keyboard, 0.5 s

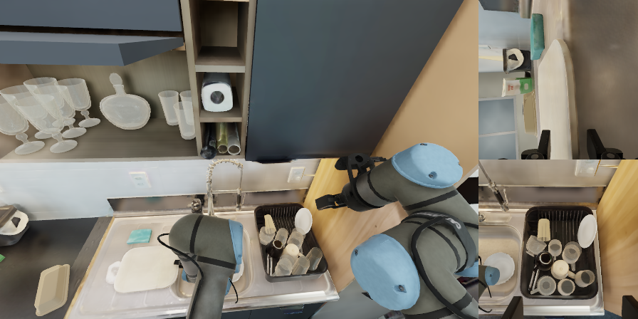R 304 463 361, -1 90 44, 99 -4 10, 88. L -275 1051 425, -97 23 9, 22 97 -2, 36. Camera 1183, 2 63 78, 100 -4 0

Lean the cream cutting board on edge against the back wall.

L> a5 f1 x1
